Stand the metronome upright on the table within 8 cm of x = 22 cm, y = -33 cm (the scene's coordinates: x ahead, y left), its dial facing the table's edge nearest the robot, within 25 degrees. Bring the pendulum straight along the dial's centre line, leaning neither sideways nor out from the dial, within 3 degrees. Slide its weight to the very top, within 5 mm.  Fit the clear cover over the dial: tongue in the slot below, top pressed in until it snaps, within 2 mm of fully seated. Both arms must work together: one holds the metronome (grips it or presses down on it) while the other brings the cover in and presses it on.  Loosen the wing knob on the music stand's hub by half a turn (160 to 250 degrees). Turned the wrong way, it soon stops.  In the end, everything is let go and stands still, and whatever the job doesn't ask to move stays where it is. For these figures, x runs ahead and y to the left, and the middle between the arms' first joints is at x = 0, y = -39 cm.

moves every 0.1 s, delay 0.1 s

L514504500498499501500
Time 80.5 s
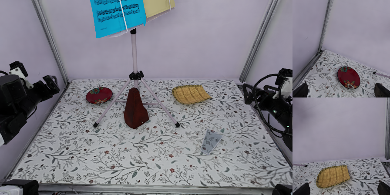C540 R599595376484498599597520516091 L401593381489516598592465516091

L529508500496498502500
L541511500494497503500
L526508500496495502500
L518504499497491502500
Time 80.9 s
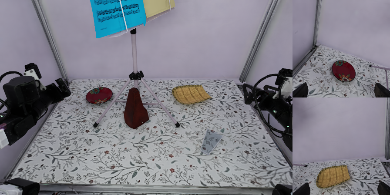C540 R599595376484498599597520516091 L415598381495523597595470512091

L518499499498489502500
L530500499497490502500
L524499500498492501500
L519500499498490501494
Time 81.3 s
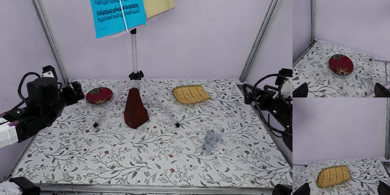C540 R599595376484498599597520516091 L426601380491527596596475515091

L519500499498490501494
L529501499497490502500
L524501499498493501500
L521503499498491502500
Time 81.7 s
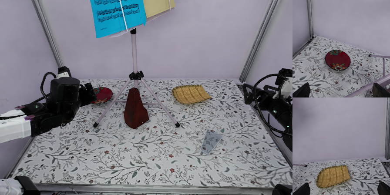C540 R599595376484498599597520516091 L436603380487531594596479520086

L521503498497490502500
L531503499497491502500
L525503498497493502500
L521506497497492502500
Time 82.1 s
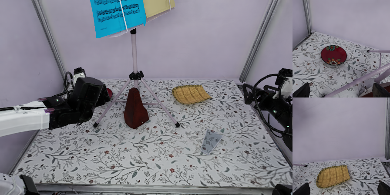C540 R599595376484498599597520516091 L447605381484535592596483523086

L522505497497491503500
L532505498497491503500
L524505496497493504500
L520507495497492504494
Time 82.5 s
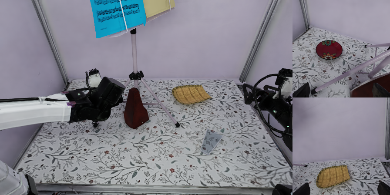C540 R599595376484498599597520516091 L456608381480538590595485527086

L519506495497492505494
L530504497497492505500
L523506495498494505500
L521507494497494506500
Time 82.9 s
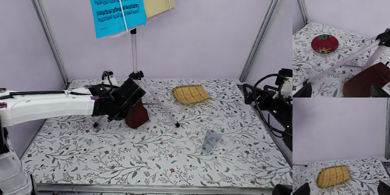C540 R599595376484498599597520516091 L468611381477542588594488531081

L519506495497493507500
L527502497497493507500
L521505495498494507500
L513506493498495509500
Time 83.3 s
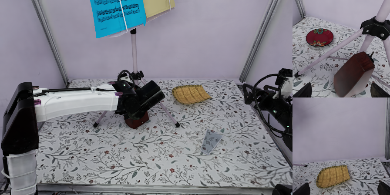C540 R599595376484498599597520516091 L481615381473547584594492534081

L506502494498495508500
L508497496499495507500
L508499496500496506500
L505501495499497507500
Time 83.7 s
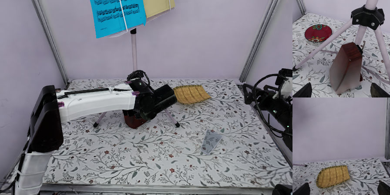C540 R599595376484498599597520516091 L486616380470549582593495537081

L502501495500497507500
L501498496500498506500
L501498496500498506500
L502498496500498506500
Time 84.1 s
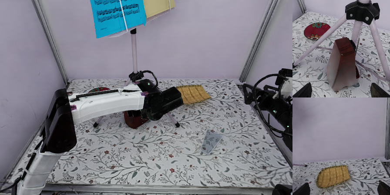C540 R599595376484498599597520516091 L489617380468549581592497539081

L504498497500498505500
L501499496500499505500
L496499496500499505500
L494498496500499505500
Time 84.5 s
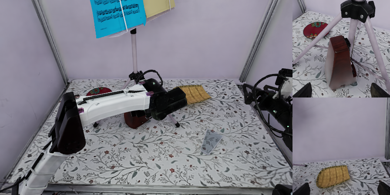C540 R599595376484498599597520516091 L491618380467550580592498539081

L495497496501499504500
L495497497501499504500
L496497497501500504500
L497497498501500503500
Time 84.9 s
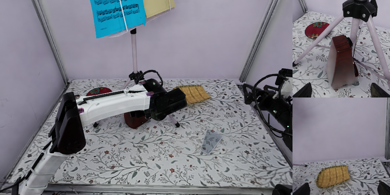C540 R599595376484498599597520516091 L490618380466550580592500540081

L498497499502500503500
L498497500
L499497501
L500498501
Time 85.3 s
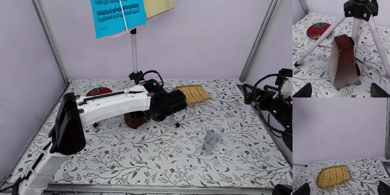C540 R599595376484498599597520516091 L490617379465549580592502540081

hold
hold
hold
hold
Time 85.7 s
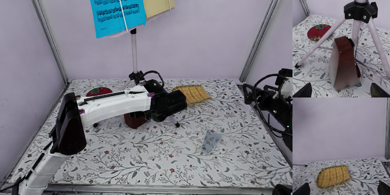C540 R599595376484498599597520516091 L489617379464547580592502540081

hold
hold
hold
hold
hold
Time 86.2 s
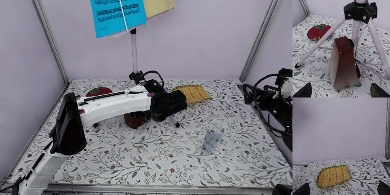C540 R599595376484498599597520516091 L489617379464547580592502540081

hold
hold
hold
hold
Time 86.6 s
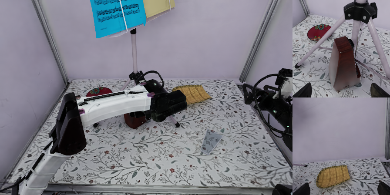C540 R599595376484498599597520516091 L489617379464547580592502540081

hold
hold
hold
hold
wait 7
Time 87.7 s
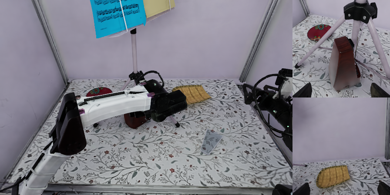C540 R599595376484498599597520516091 L490617379464547580592502540081

hold
hold
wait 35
L498507513500498500491
L496514524500496500491
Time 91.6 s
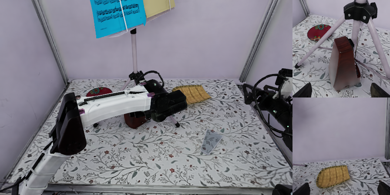C540 R599595376484498599597520516091 L490617379464547580592502540078

L496515526499496500494
L491516528499495500500
L487512528499495500500
L487509525500495500500
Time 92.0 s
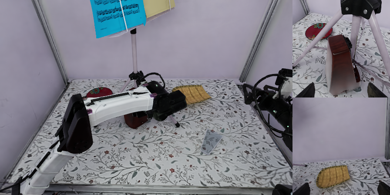C540 R599595376484498599597520516091 L489622385461547579590502544072

L491506519500497500500
L492507516499497500500
L492506514
L492505514499498500500
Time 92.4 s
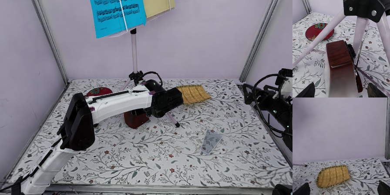C540 R599595376484498599597520516091 L488624389459547578589502546072

L490506514499497500500
L490507514499497501500
L490508514499497501500
L491507513
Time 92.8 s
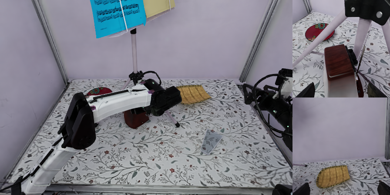C540 R599595376484498599597520516091 L486626392457547577588502548072

L492503511
L493501509
L494501507
L494501506
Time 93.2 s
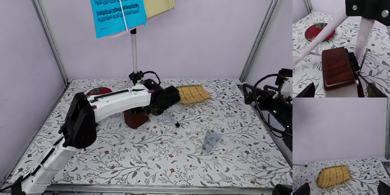C540 R599595376484498599597520516091 L486626393457547577587501549072

L494501505
L494501505
L494501505
L496501503
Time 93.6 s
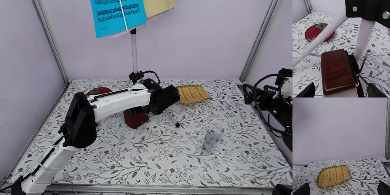C540 R599595376484498599597520516091 L485626394456547576587501549072

L498501501
hold
L501502498
hold
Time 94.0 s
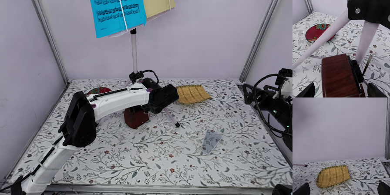C540 R599595376484498599597520516091 L484627395456548576587502549072

hold
hold
hold
hold
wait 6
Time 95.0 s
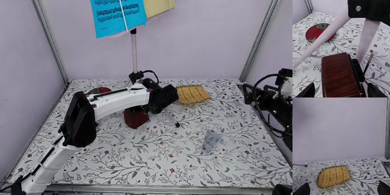C540 R599595376484498599597520516091 L484627395456548576587503549072

hold
hold
hold
hold
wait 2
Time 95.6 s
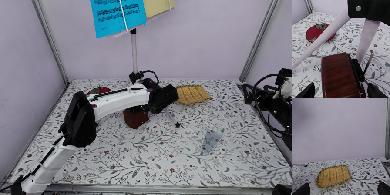C540 R599595376484498599597520516091 L484627395456548576587503549072

hold
hold
hold
hold
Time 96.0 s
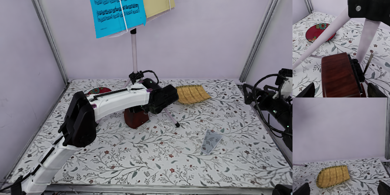C540 R599595376484498599597520516091 L484627395456548576587503549072

hold
hold
hold
hold
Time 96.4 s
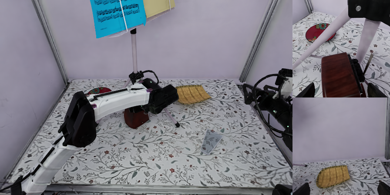C540 R599595376484498599597520516091 L484627395456548576587503549072

hold
hold
hold
hold
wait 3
